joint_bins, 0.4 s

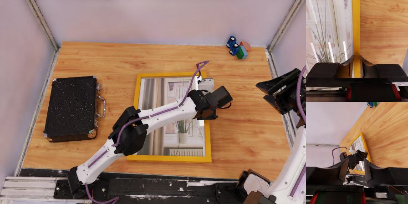R joints -32 57 76 -58 -38 31, 251 -323 325, 84 20 -50, -29 -61 -74, 54. L joints -63 141 129 -50 -24 -56, 300 -186 73, 56 -20 -81, -7 -98 20, 22. Camera -171 12 950, 51 3 -86, 2 -100 -2

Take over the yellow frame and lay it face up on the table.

129 127 127 128 128 128 152 126 151 156 111 122 128 0
